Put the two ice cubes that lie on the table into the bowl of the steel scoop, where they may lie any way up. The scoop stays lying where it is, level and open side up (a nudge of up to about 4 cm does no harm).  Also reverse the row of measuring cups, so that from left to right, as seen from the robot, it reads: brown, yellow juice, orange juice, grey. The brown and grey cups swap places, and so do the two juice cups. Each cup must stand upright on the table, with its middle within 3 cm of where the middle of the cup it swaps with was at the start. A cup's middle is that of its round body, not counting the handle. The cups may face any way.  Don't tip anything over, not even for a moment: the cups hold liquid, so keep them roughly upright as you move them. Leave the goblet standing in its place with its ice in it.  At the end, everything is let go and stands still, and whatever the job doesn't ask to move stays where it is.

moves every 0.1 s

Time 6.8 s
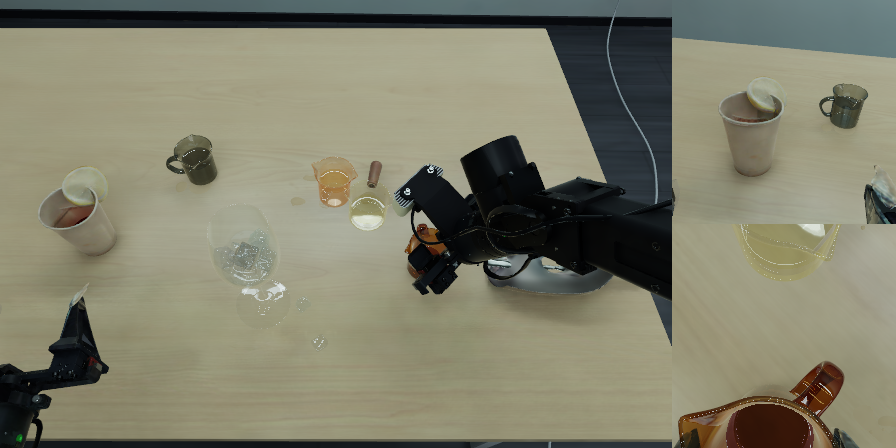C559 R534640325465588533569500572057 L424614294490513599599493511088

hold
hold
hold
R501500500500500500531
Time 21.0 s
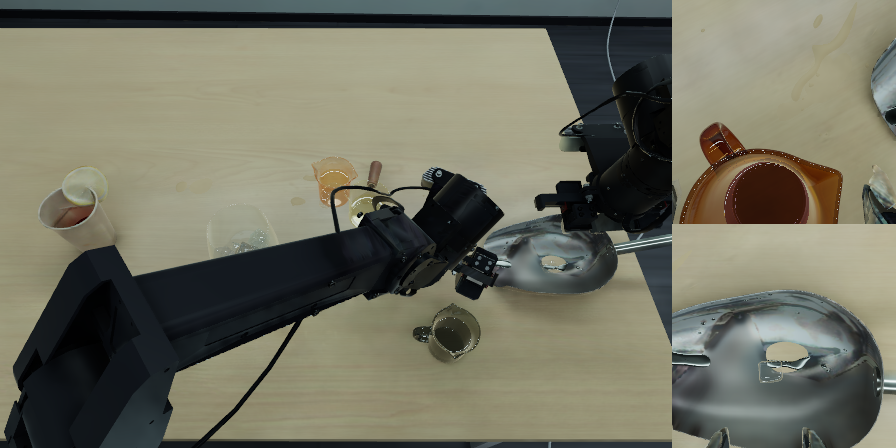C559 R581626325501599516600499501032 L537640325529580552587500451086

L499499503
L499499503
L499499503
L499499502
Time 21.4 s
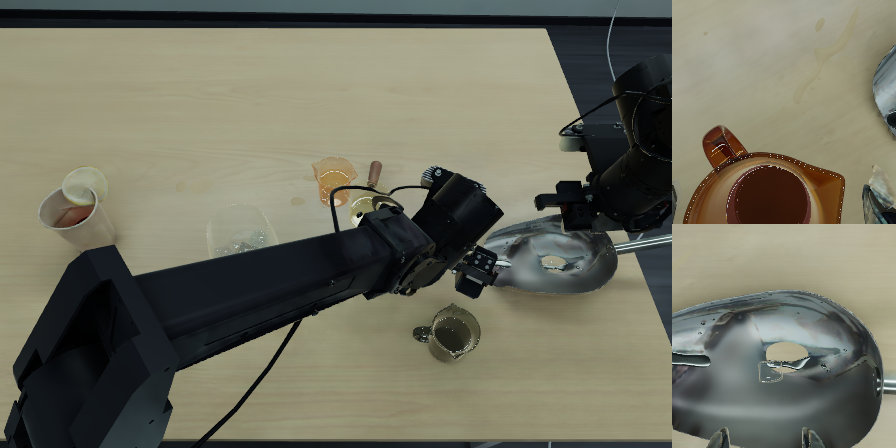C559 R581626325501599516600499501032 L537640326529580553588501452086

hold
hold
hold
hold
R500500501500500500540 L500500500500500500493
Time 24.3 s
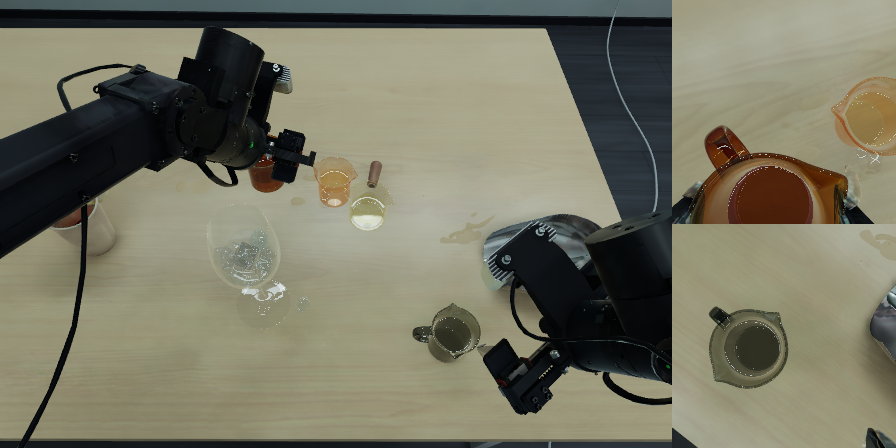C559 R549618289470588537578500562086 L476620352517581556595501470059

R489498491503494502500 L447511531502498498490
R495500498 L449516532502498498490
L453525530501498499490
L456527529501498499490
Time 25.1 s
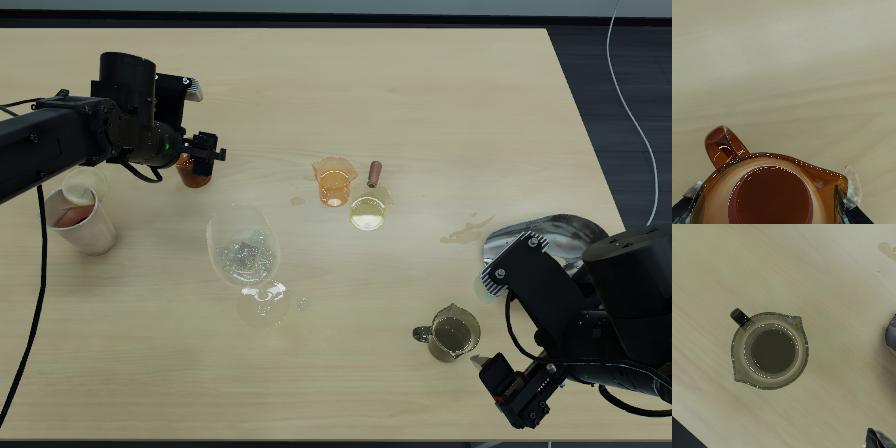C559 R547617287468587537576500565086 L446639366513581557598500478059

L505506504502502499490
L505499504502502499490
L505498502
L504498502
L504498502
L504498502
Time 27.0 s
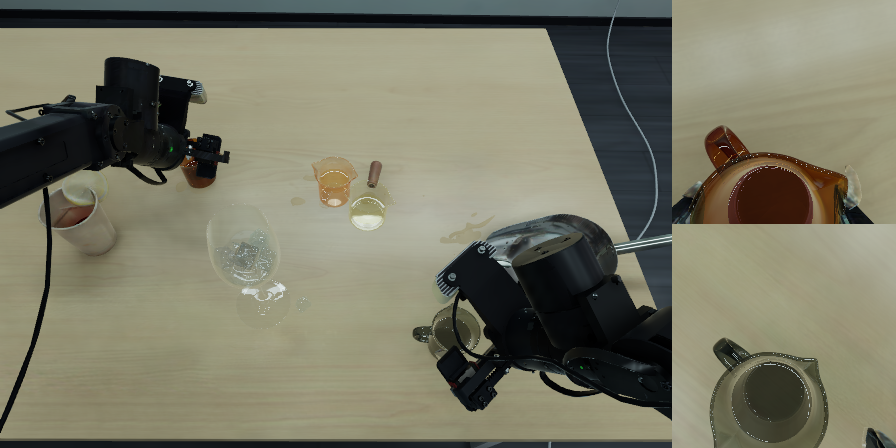C559 R541632293468588535575500566086 L447640367514580558597500476059

R493525511
R496517509
R498511507
R499504504
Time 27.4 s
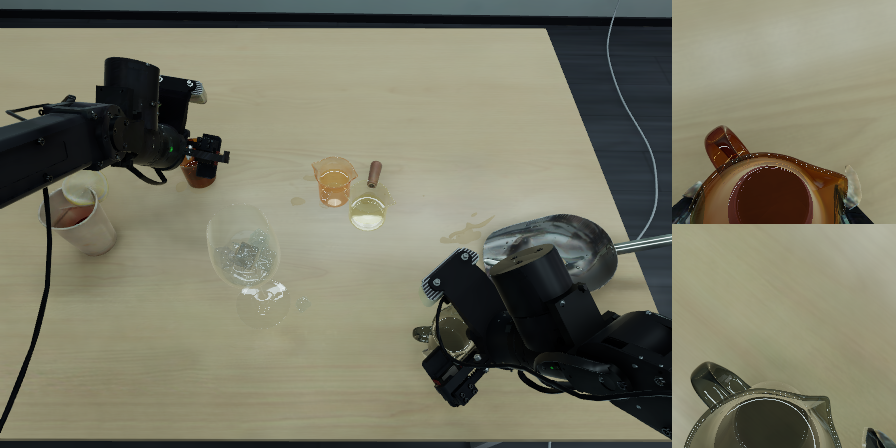C559 R539640295468587536575500566086 L447639367514580558597500476059

R500501502
hold
hold
hold
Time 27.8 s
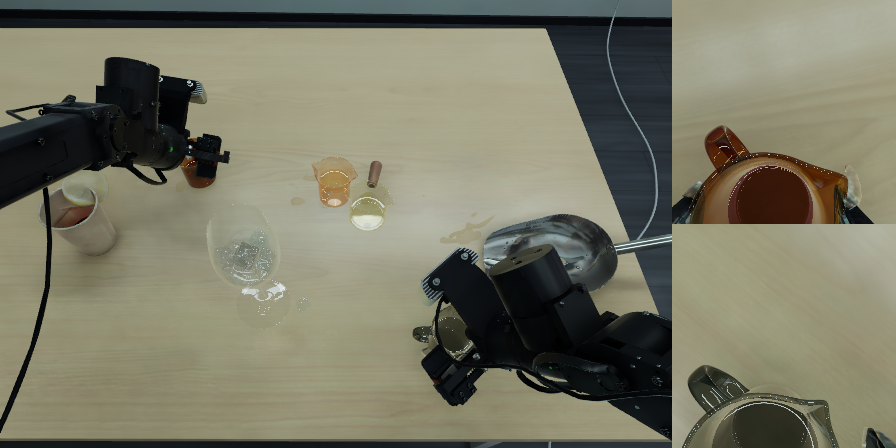C559 R539640296468587537575500566086 L447640367514580558597500476059

hold
hold
hold
R500500500500500500493 L500500500500500500529
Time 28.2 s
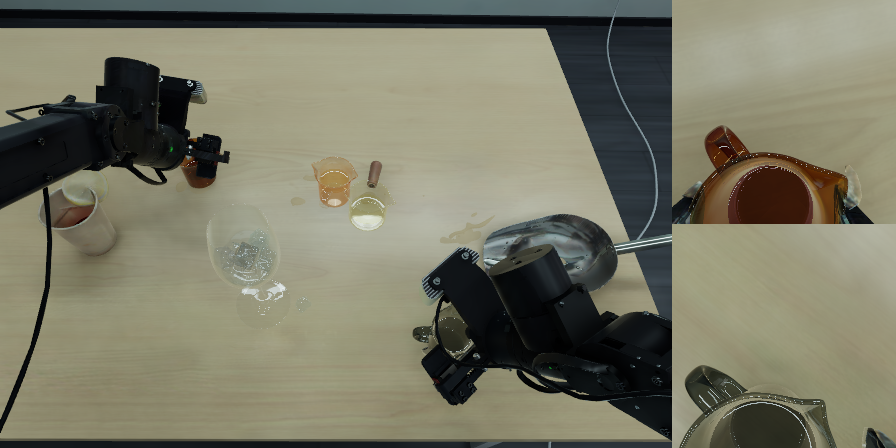C559 R539640296468587537576500565085 L447639367514580558597500476063

R500500500500500500493 L500499500500500500529
R500500500500500500486 L500500500500500500520
R500500500500500500486
R500500500500500500486
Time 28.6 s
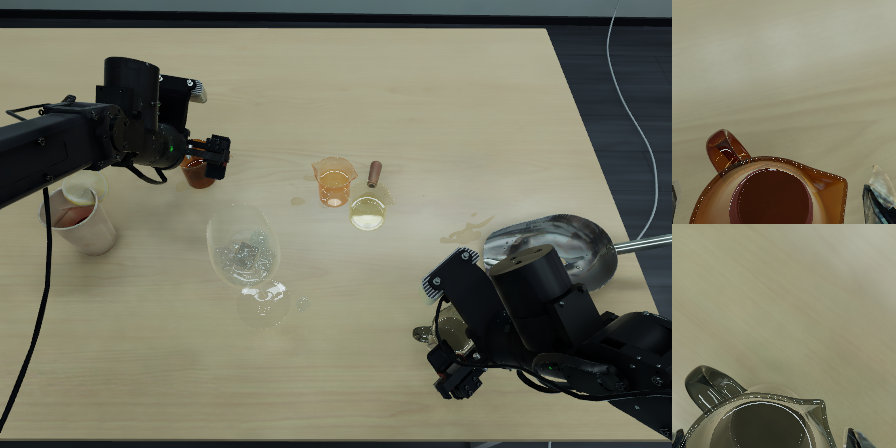C559 R539640296468587537576500565069 L447639367514580559597500476086

R500500500500500500486
R500500500500500500486
R500500500500500500486
R500500500500500500486
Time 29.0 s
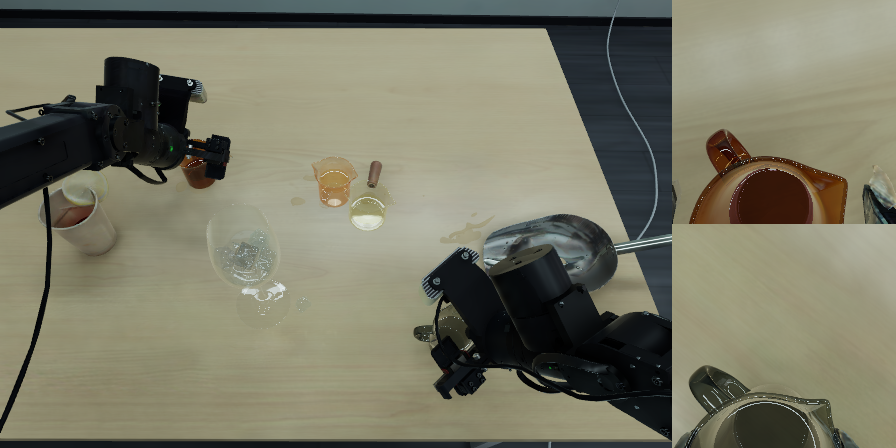C559 R539640296468587537576500565057 L447639367514580559597500476086

R500500500500500500493
R500500500500500500493
R500491501500500500493
R500482502
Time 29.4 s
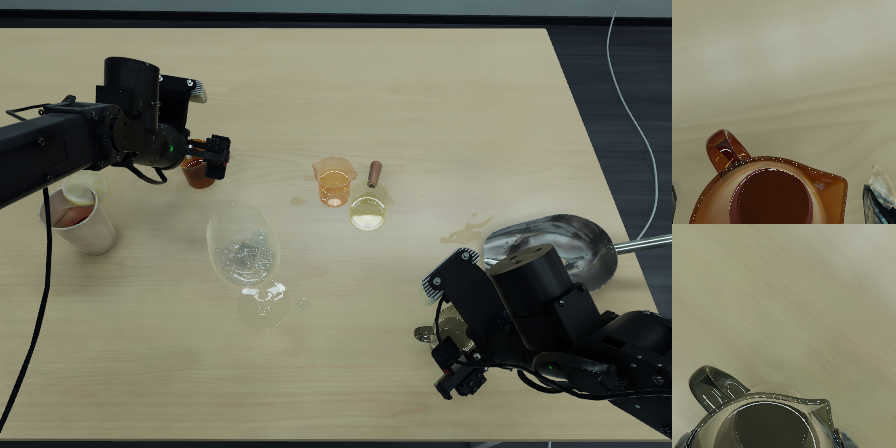C559 R539639296469588537576500565057 L447639367514580559597500476086

R504473514500502500490 L499491496
R507468527501504500490 L498481493
R514474544501508500490 L505467488501497499500
R517482553500509500490 L513460485502494498500
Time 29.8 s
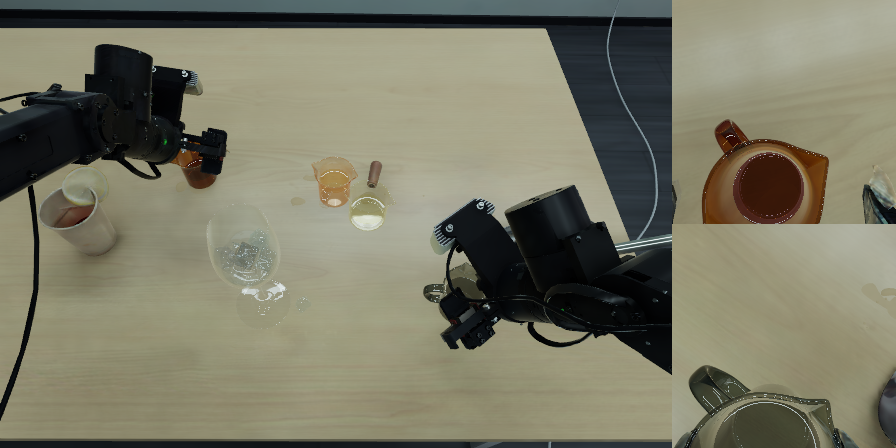C559 R543630308472588539581499558057 L449631364514579559597499477086

R519487560500510500490 L536466482502485496500
R517487562501509501490 L553476481502478494500
R517492562501509501490 L564485480502474493500
R519498562500510501490 L562486482504472492500
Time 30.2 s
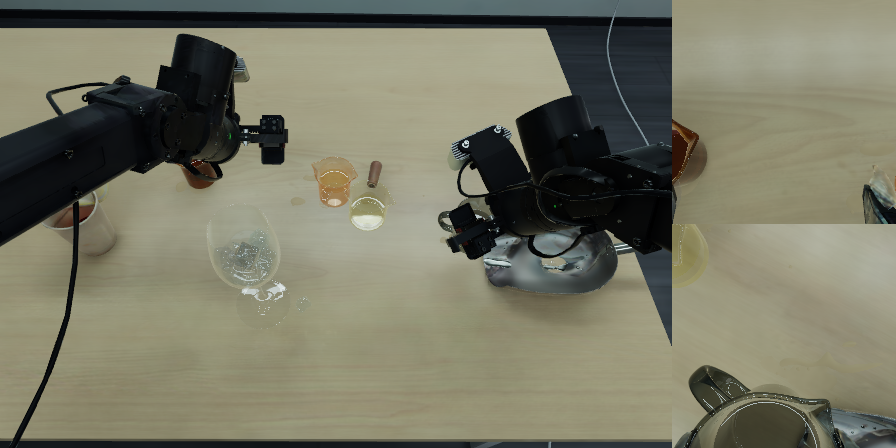C559 R549627332479588543589499546057 L471622358505577564600494499086

R520507556500510501490 L558490485506470492500
R520514551501509501490 L557499483505470493500
R514520536501506501490 L550506483504473494500
R509522526502504501490 L543507484505476495500
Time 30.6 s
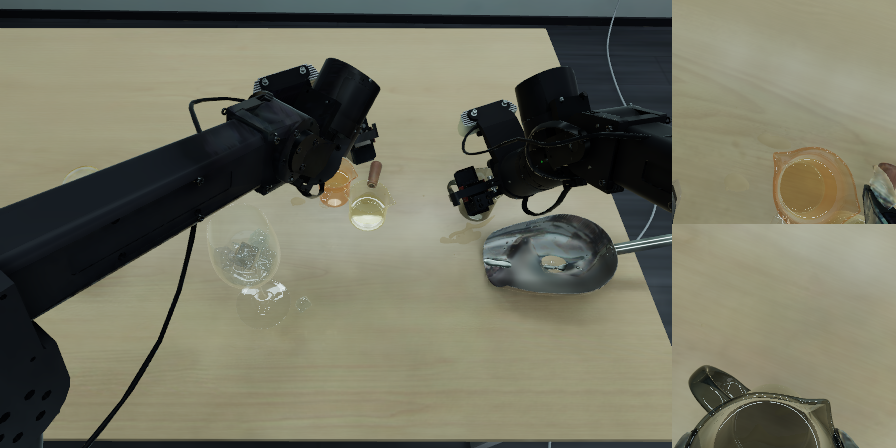C559 R556636348483589543593500537057 L496621353491572569595485528086

R503516514502502501490 L529506488504480496500
R500510509503501501490 L519505491504484498500
R500502505503500501490 L506502496503490500500
R500500503 L498500499502494501500
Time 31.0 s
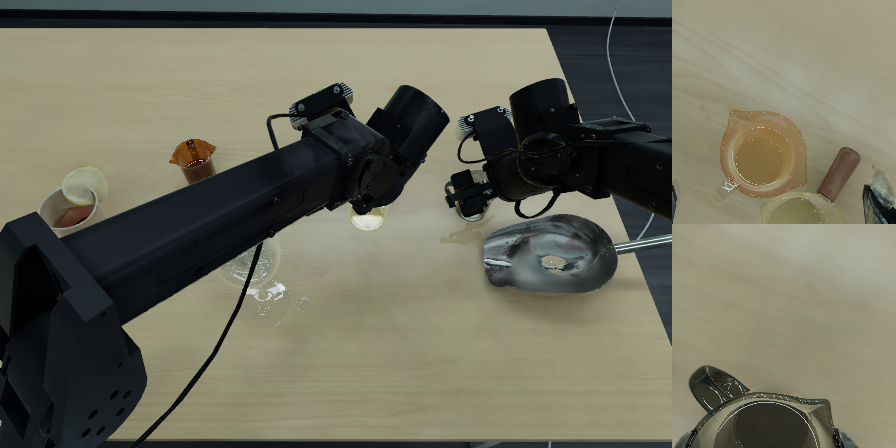C559 R556640351483588545593500536057 L505623350483570569589481541086

L494499501501497501500
L494499502501497501500
L495500502
L495499502
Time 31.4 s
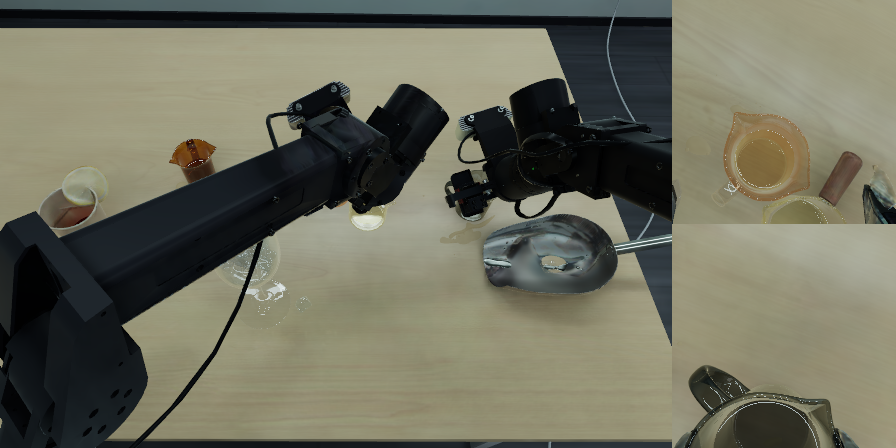C559 R556640351483588545593500536057 L504623350482570569588481543086

L496500501
L497500501
hold
hold
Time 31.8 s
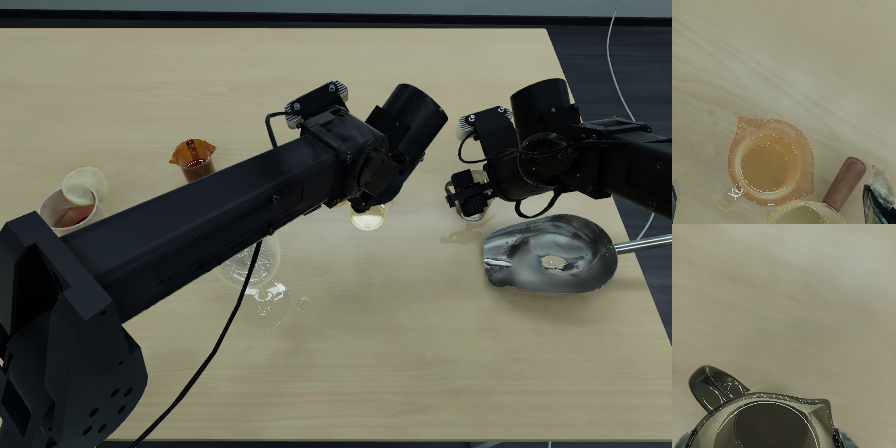C559 R556640351483588545593500536057 L503623350481570569588481543086

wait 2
L500506505500503500495
L500513510500506500495
L502522515500508500500
L503527518500508499500
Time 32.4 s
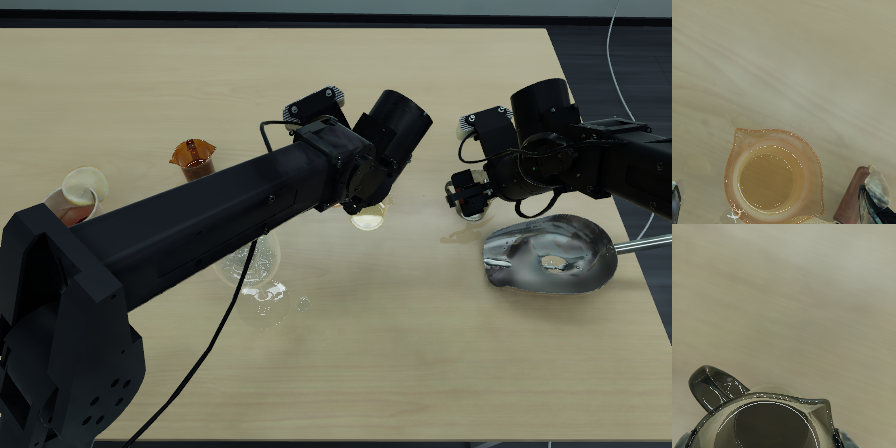C559 R556640351483588545593500536057 L502628354483569570590482539082

L504529516500506499500
L504528513500504499500
L505520509
L504514507
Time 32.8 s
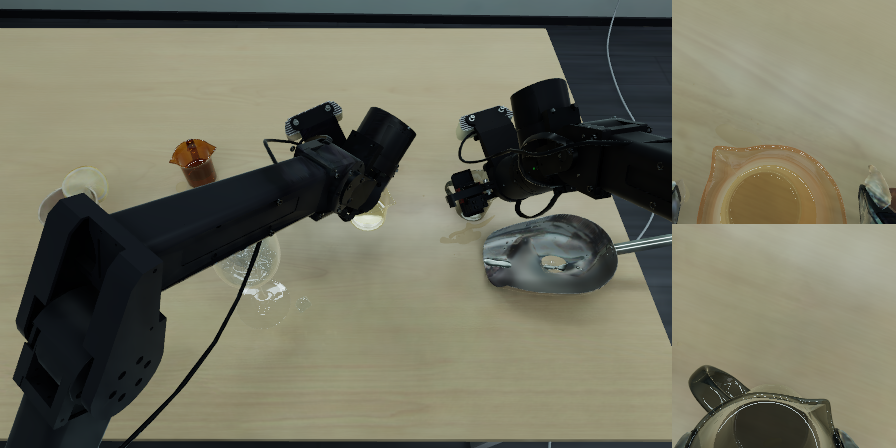C559 R556640351483588545593500536057 L501638358485570570591483537082

L504506504
L504502502
L504500501
L504500500
L504500500
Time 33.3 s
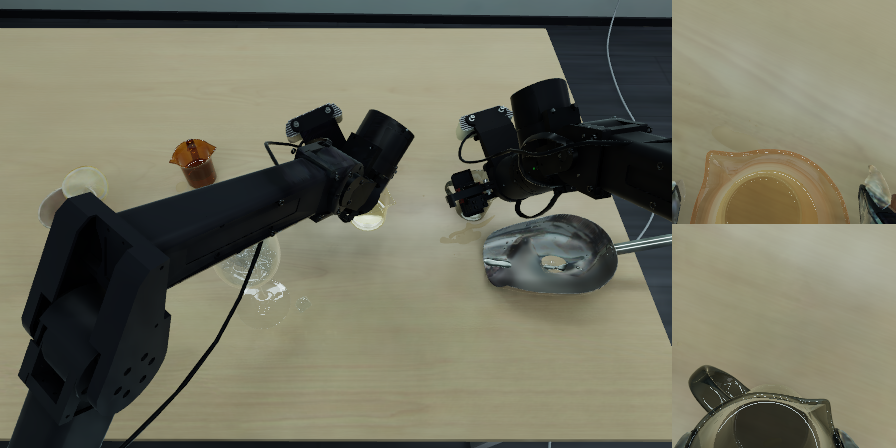C559 R556640351483588545593500536057 L501639359485569570591482537082

L504500500
L503500500
hold
hold
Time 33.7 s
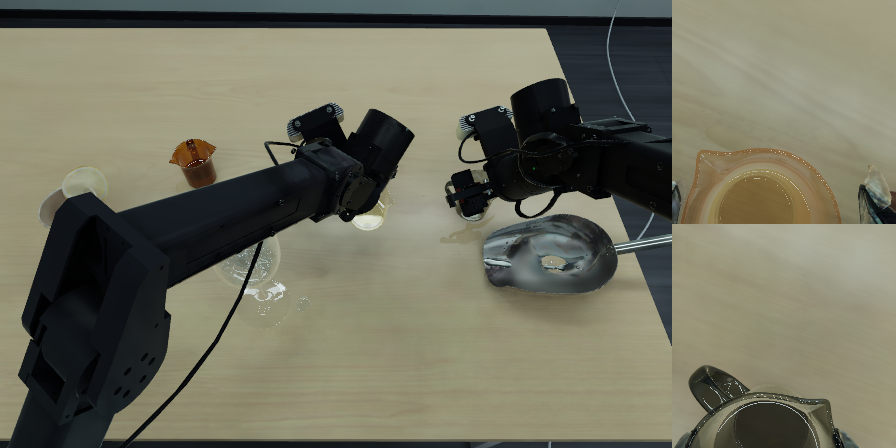C559 R556640351483588545593500536057 L502639359487570571592481536082

hold
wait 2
R500500500500500500532 L500499500500500500493
R500499500500500500532 L500499500500500500493
R500500500500500500522 L500500500500500500486
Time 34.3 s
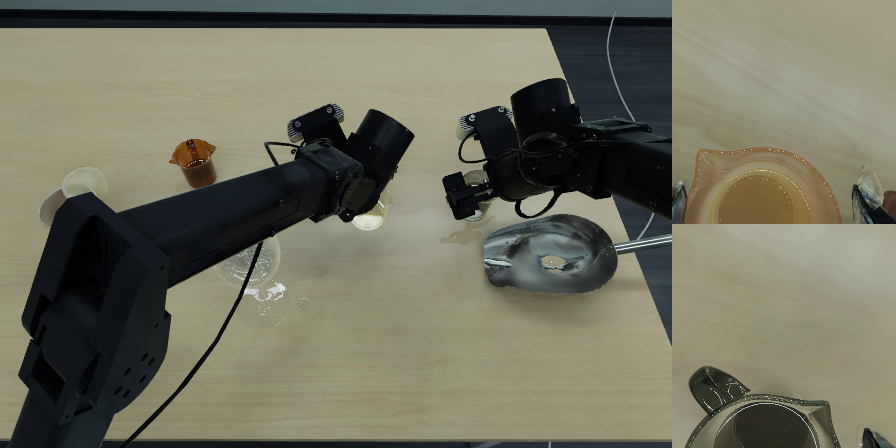C559 R556640351483588545593500536085 L502640359487570570592481536074

L500500500500500500486
L500499500500500500486
L500500500500500500486
L500500500500500500486
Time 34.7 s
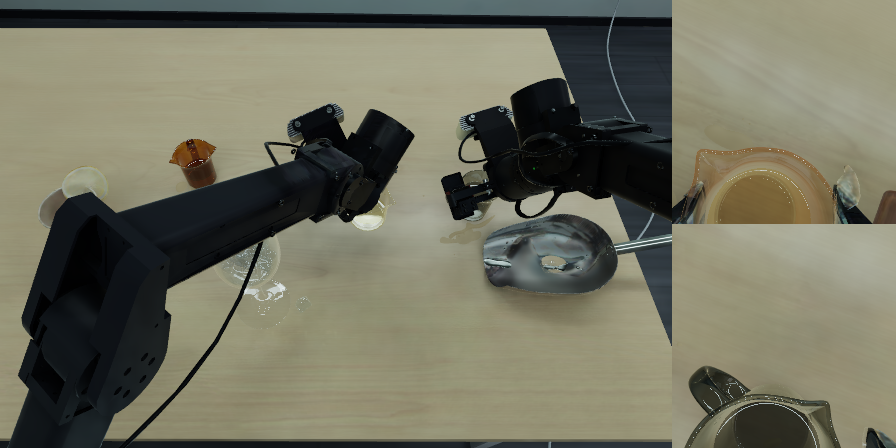C559 R556640351483588545593500536087 L502639359487570570592481536058

L500500500500500500486
L500500500500500500493
L500500500500500500493
R501491498 L499491500500500500493
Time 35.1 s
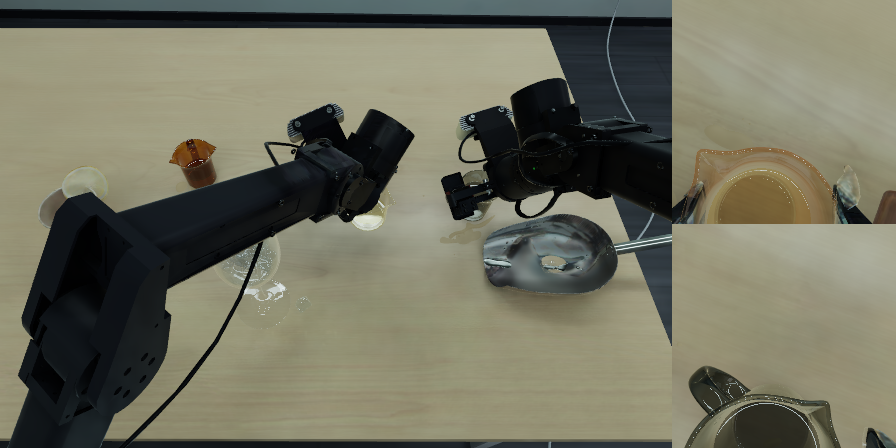C559 R556640351483588545593500536087 L502639359487570570592482536058

R501482495 L499482500
R499467491 L489470502
R496457489502500500500 L480458505
R475461482503498501500 L462456510503499499490
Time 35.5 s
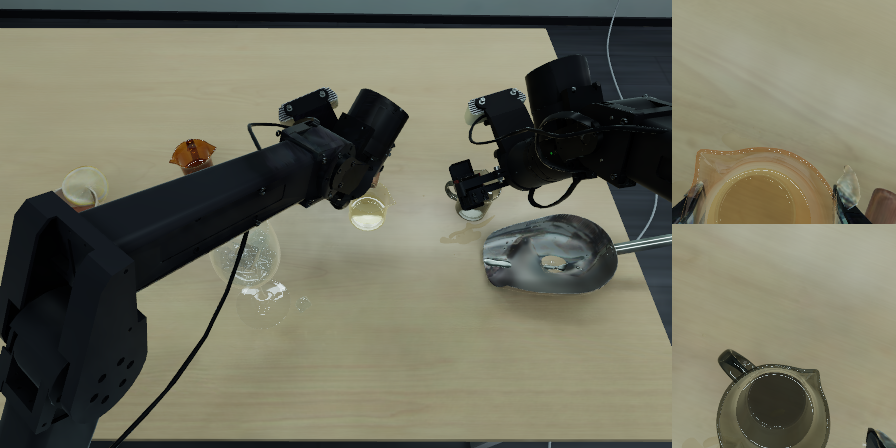C559 R556630349483587546593500536087 L500633358488571569592482535058

R456470477504497501500 L447462512
R442485476505497502500 L439473512
R442495478505498502500 L438477513
R449500485506499503500 L440480513
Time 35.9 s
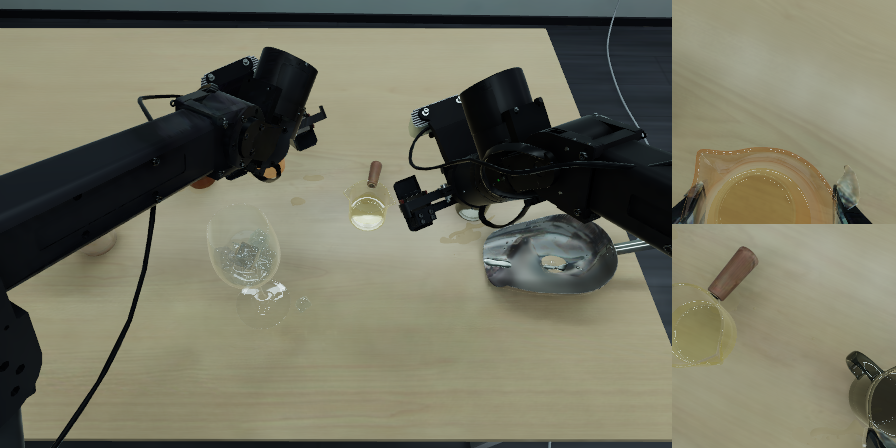C559 R534624338477584549590500543087 L474623361486572568591483537058

R455500489506499503500 L441482513
R467499494505500502500 L449484512503501499490
R474499496505501502500 L456485511
R487500498503502501500 L468487509503501499490
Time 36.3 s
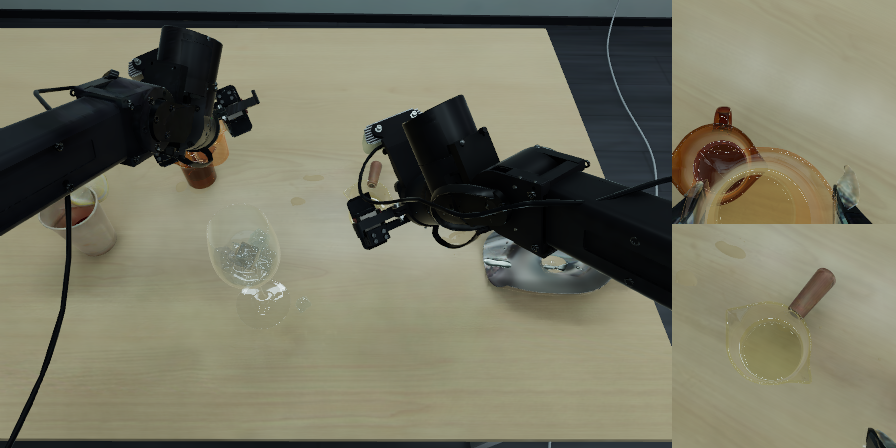C559 R521624334473580553589500545087 L455620364487572568591482537058

R497501500 L475488508503501499490
R501500502 L488490506
L496491504
L501492503
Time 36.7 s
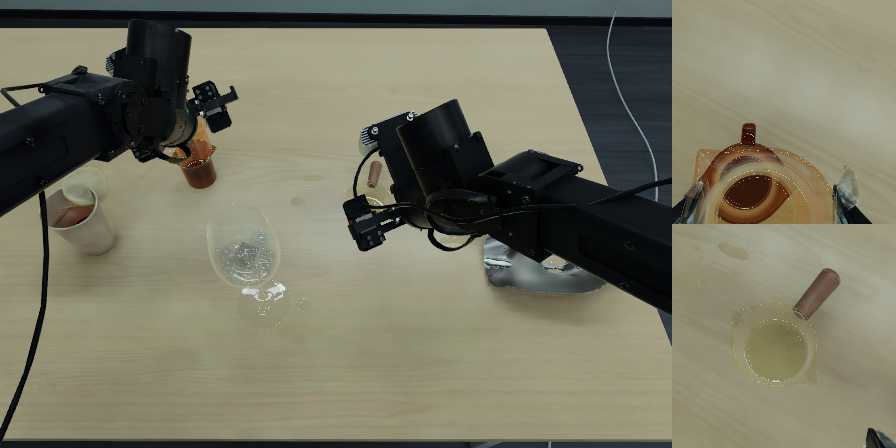C559 R520624334474580554590500544087 L450619364487572568591482536058

L501491503503500500490
L501491503503500500490
L501491503503500500490
L500492503
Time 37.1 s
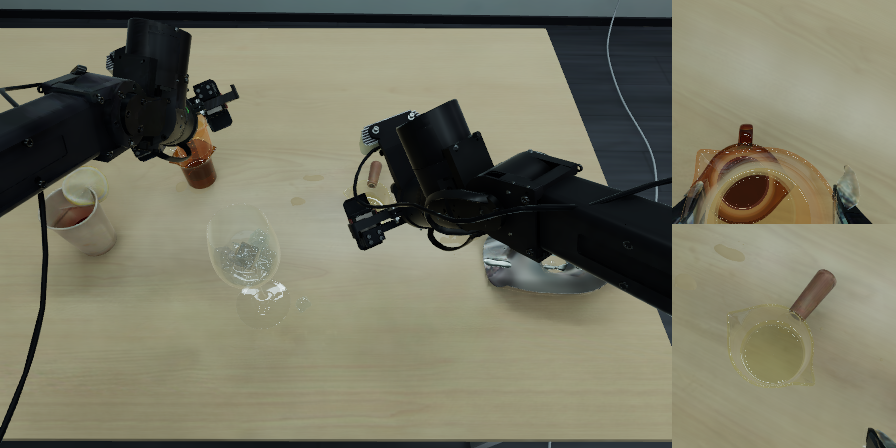C559 R521624335474580554590499543087 L450618365488571569592481536058

L499495503
L499497502
L499498501
hold
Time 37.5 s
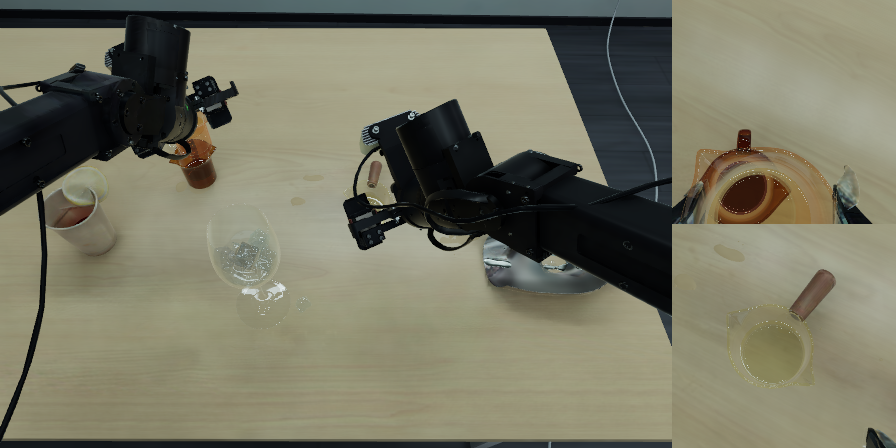C559 R521624335474580555590499543087 L450617365488571570592481535058

hold
hold
R497504508500500500494
R493509516500500500494
R489517525
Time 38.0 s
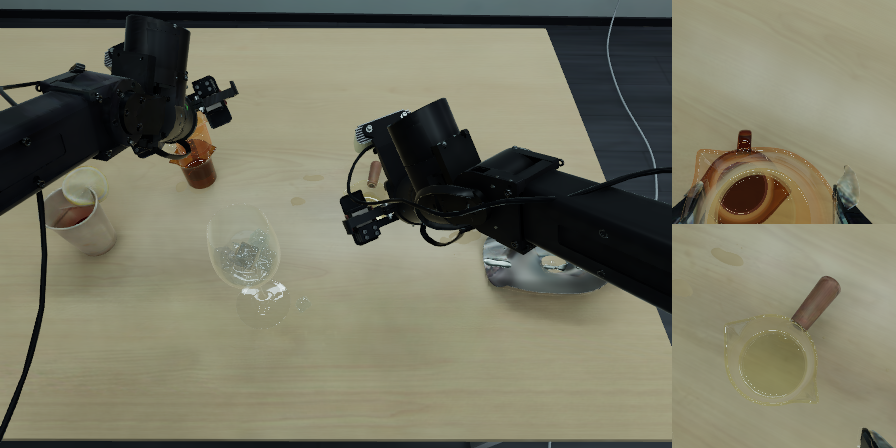C559 R519627338475580554590499543081 L450617365487570570592481536058

R487523530
R489528525
R491531518
R494522511
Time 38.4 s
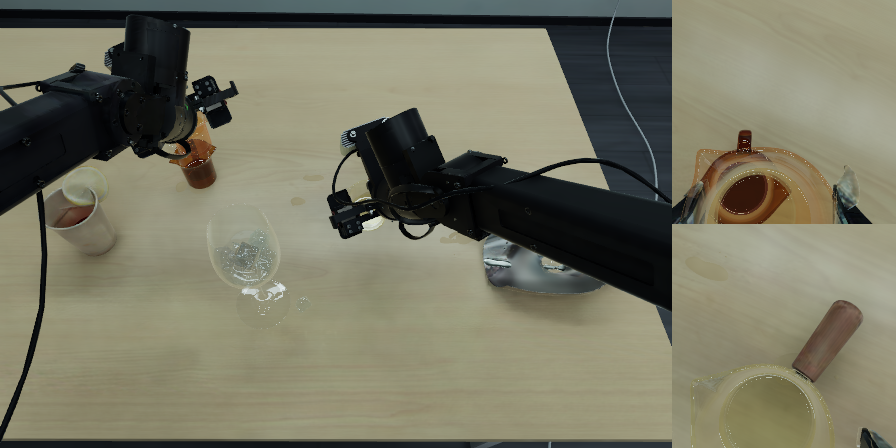C559 R515639346476581554591499542081 L450617365487570570592481536058

R496514508
R497504505
R498501503
hold
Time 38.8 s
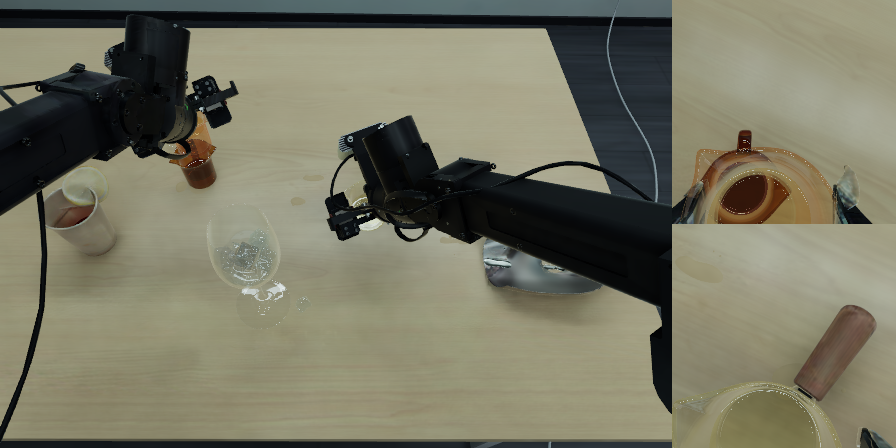C559 R515642348475580554591499542081 L450617365487570570592481536058

R499498501
hold
R499498501
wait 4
R500500500500500500493
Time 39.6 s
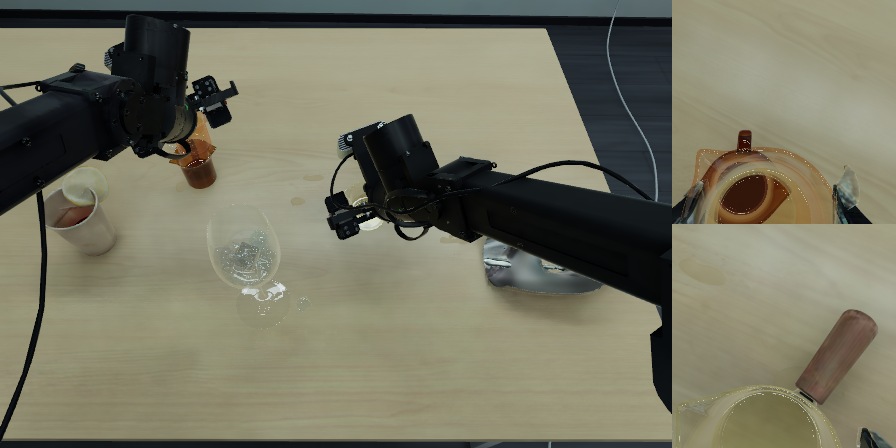C559 R514642348475580554590499543081 L450617365487570570592481536058

R500500500500500500493
R500500500500500500486
R500500499500500500486
R500500499500500500486
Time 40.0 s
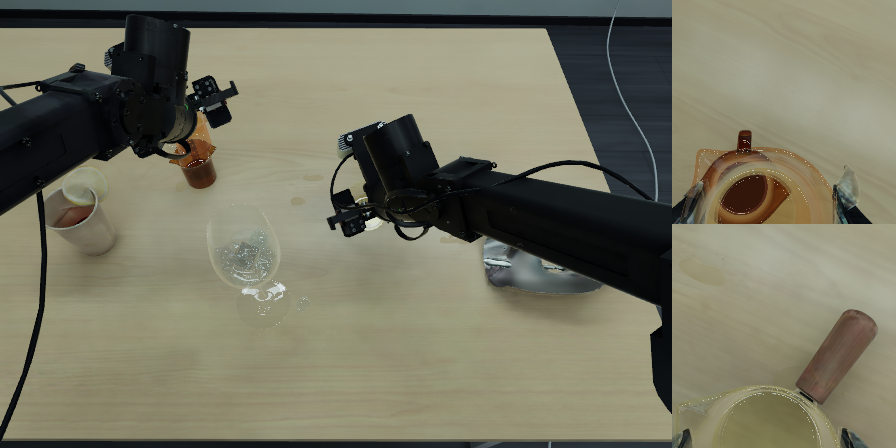C559 R514642348474580554590499543062 L450617365487570570592481536058

R500500500500500500486
R500500500500500500486
R500500500500500500493
R500500500500500500493
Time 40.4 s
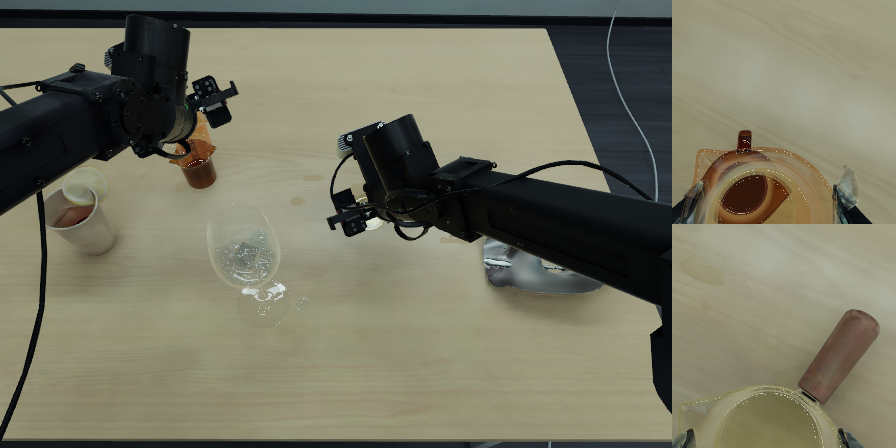C559 R514642348474580554590499543060 L450617365487570570592481536058

R500492500500500500493
R500484500
R491476507500498500490
R482470515501496501490
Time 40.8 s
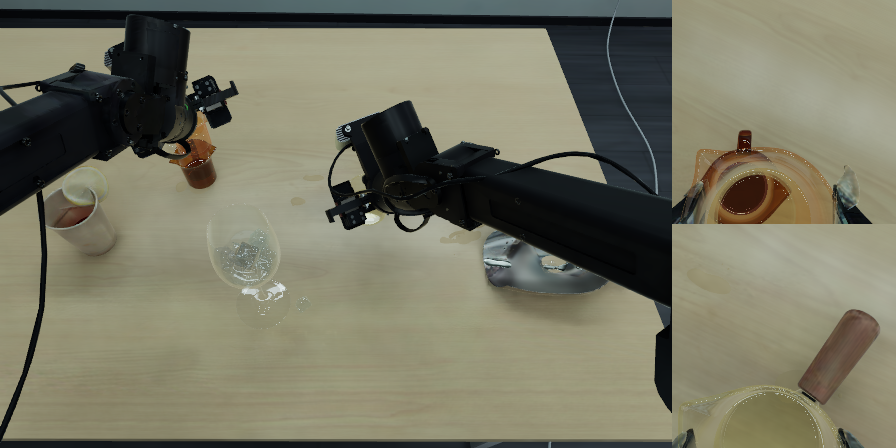C559 R513636350474580554590499544060 L450617365487570570592481536058

R471481523501494501490
R466501522499493499490
R473518514498494499490
R484524507499496499490
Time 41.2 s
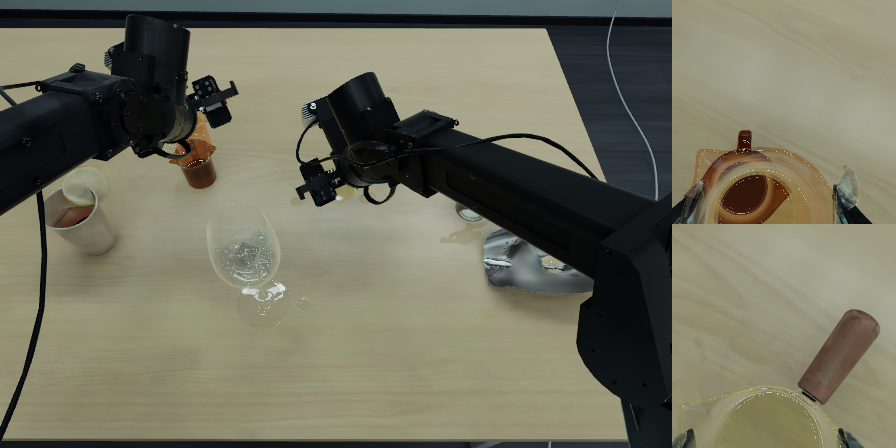C559 R502638357470581551586500550060 L450617365487570570592481536058

R493518504
R497511505
R497501504
R498501502
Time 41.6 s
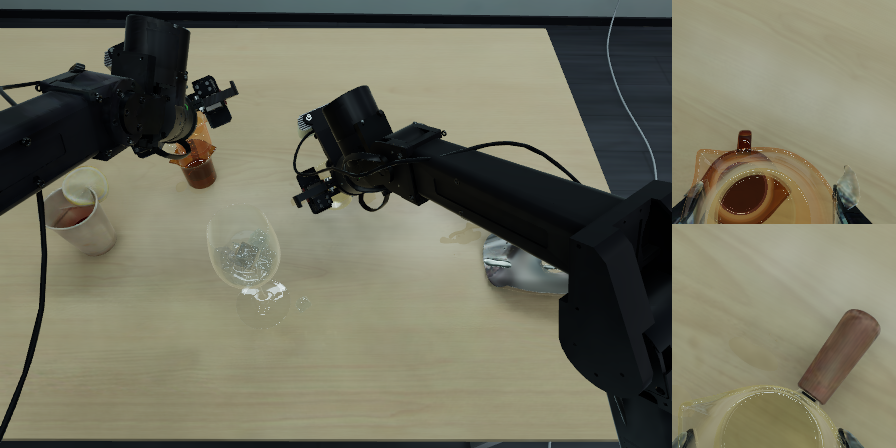C559 R501642357470580551586500551060 L450617365487570570592481536058

hold
hold
R500500501500500500521
R500501501500500500521
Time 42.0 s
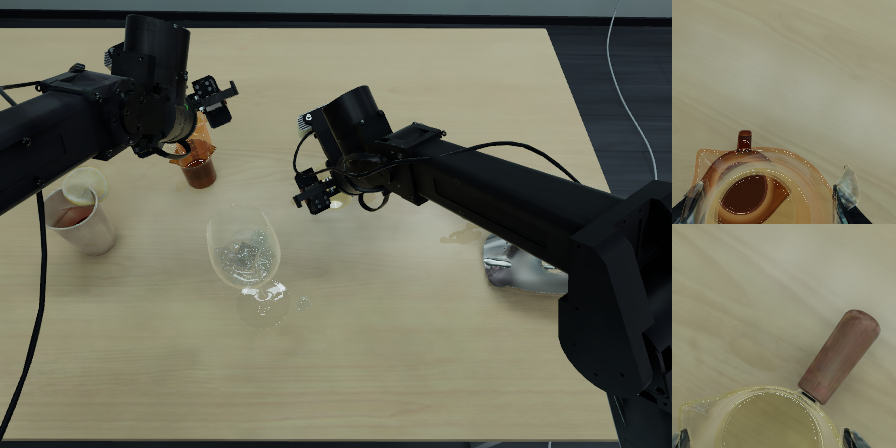C559 R501642358470580551586500551072 L450617365487570570592481536058

R500501500500500500514
hold
hold
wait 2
R502492497
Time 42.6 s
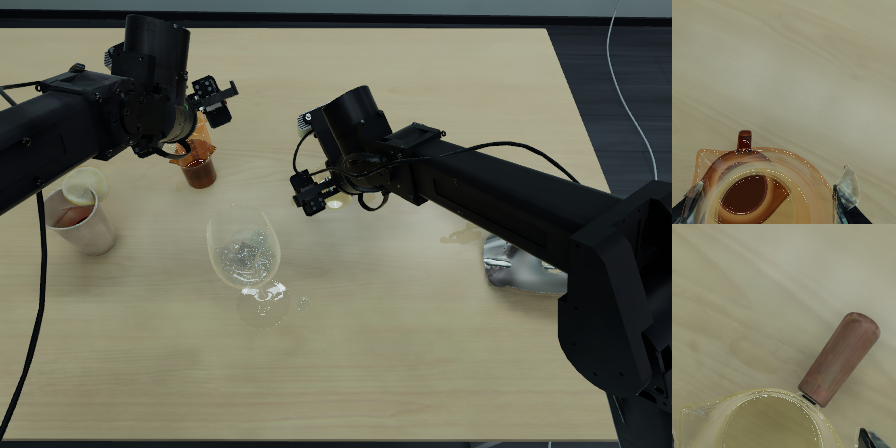C559 R501642358470580552586500551080 L450617365487570570592481536058

R503483494
R506472484501498501500
R508464477503497502500
R508477460507491505500
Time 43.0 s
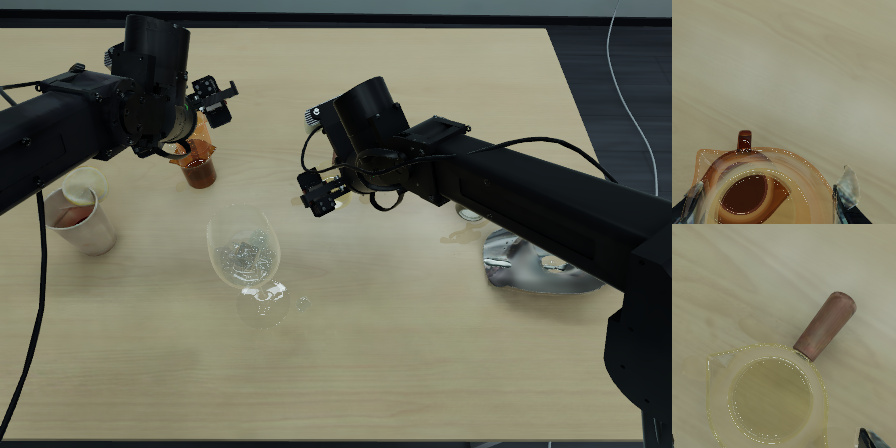C559 R505633351468579552585499553080 L450617365487570570592481536058

R507493446511485508500
R502504438512481510500
R498503440514480511500
R492501442515480513500
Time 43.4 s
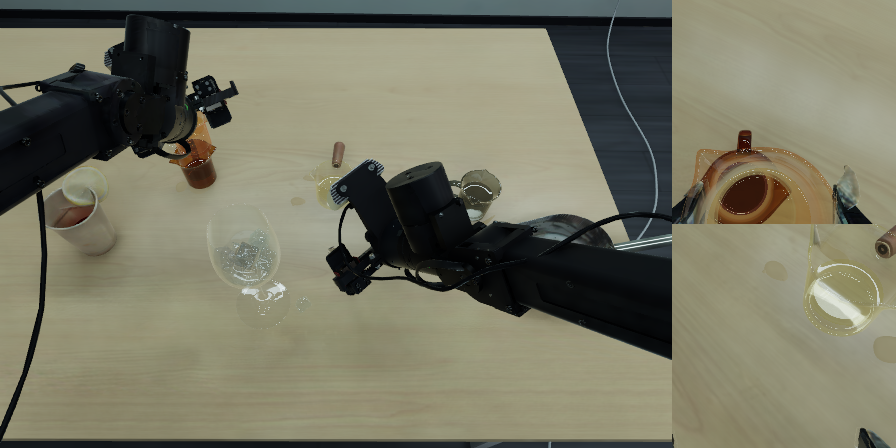C559 R509637326449569551571500570080 L450617365487570570592481536058

R489502442514481514500
R487502449512483514500
R486501455511485513500
R487499467509489511500
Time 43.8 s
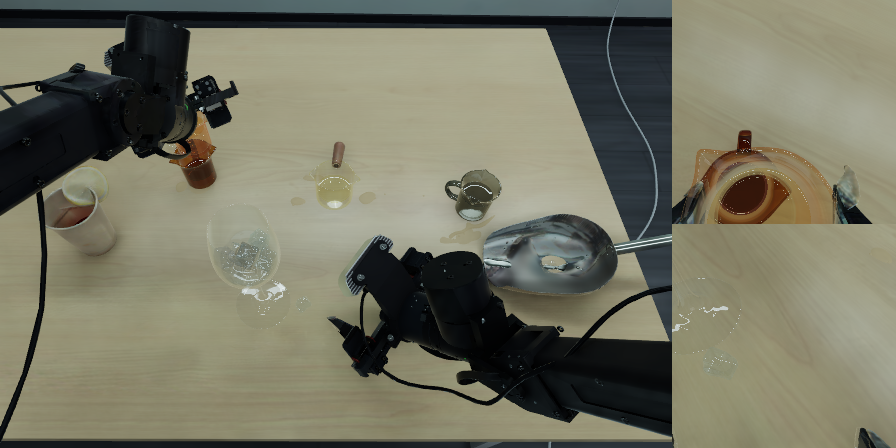C559 R506641307430554547556501583080 L450617365487570570592481536058

R489498474507491509500
R493496487505495506500
R497498495502497503500
R498498499
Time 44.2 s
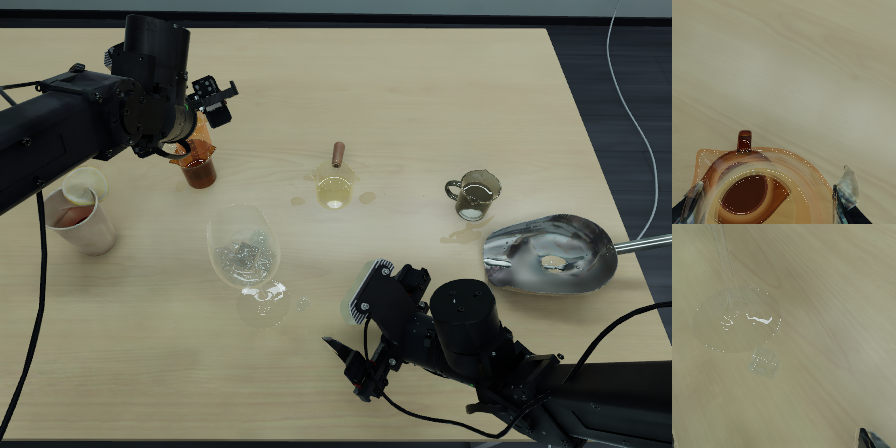C559 R504640302424547545551500586080 L450617365487570570592481536058

R498500498
R499499499
hold
hold
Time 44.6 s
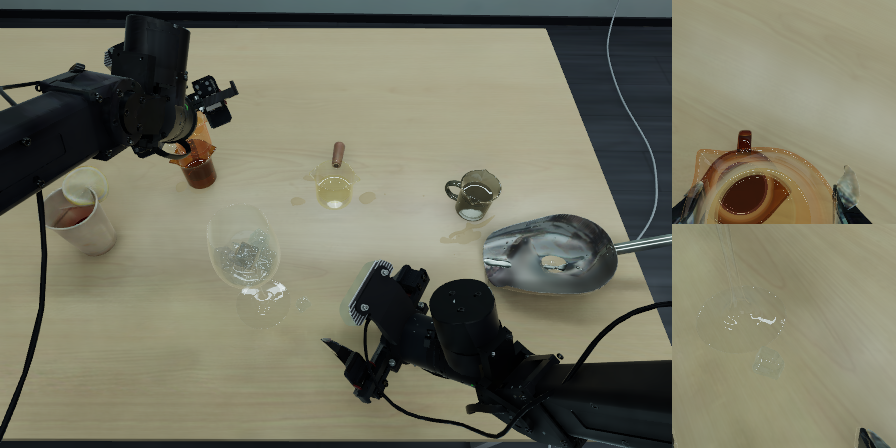C559 R504640302424547544550500587080 L450617365487570570592481536058

hold
hold
R493500504500500500493
R486501507500500500493
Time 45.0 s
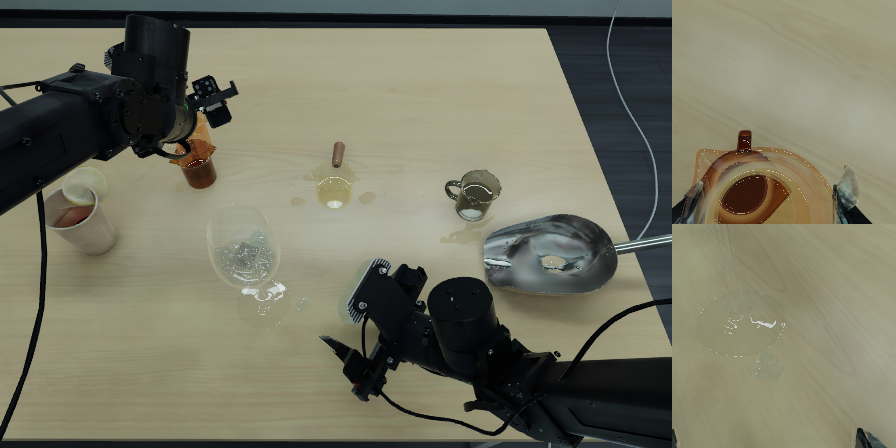C559 R502640303423547544550500587075 L450617365487570570592481536058

R477504512500500500486
R472508515499500500486
R476514515499501500486
R482519512499502500486
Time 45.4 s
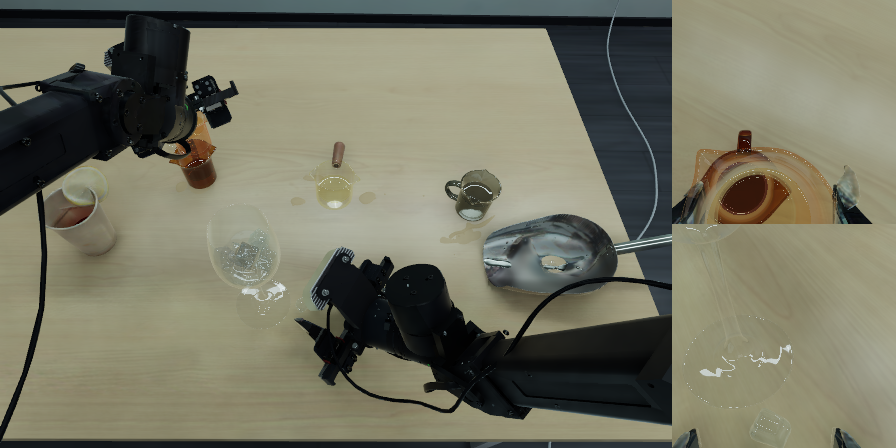C559 R493644307423547543549500587055 L450617365487570570592481536058

R489517507500502500486
R492511506500501500487
R496503504501501501493
R498500502
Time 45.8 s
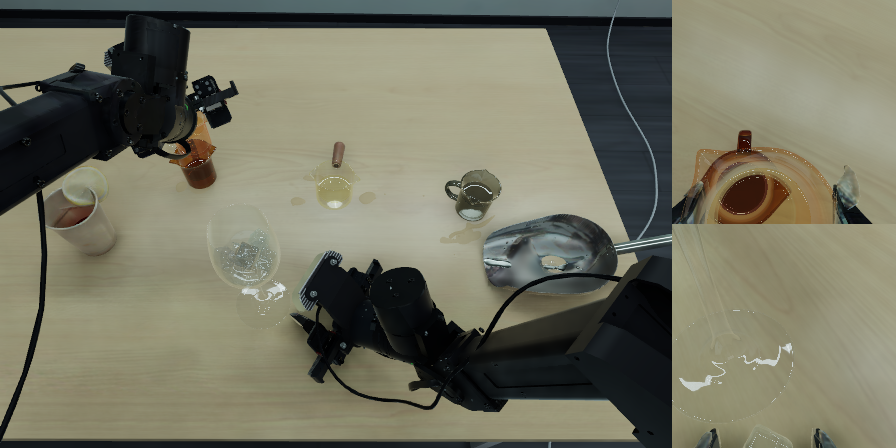C559 R490648309423547543549500587040 L450617365487570570592481536058

hold
hold
hold
hold
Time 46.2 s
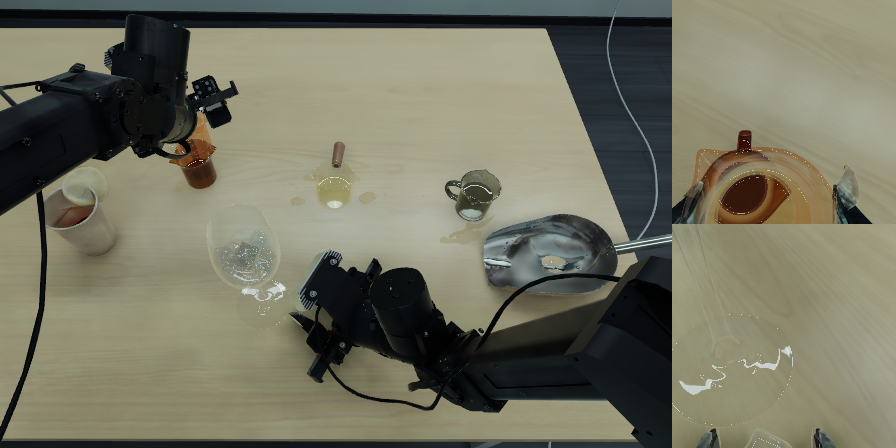C559 R490648309423546544549500587040 L450617365487570570592481536058

R501501501499501499493
R501501500499501499493
R500501500499500500486
R500500500500500500486
